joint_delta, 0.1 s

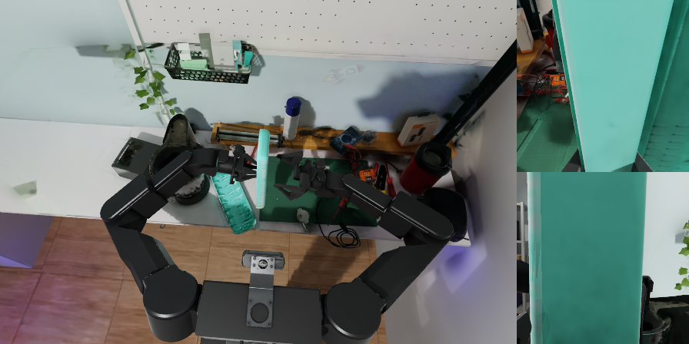R joints -73 46 82 -101 -74 33 -23, 399 -34 331, 3 94 33, 100 -5 3, 98. L joints 65 -40 -60 95 84 -41 -33, 420 24 286, -1 -97 -24, -100 1 0, 24. Camera -86 2 1149, 50 3 -86, 6 -100 0

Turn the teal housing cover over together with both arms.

R501483505489486492509502 L501502498500501501499476
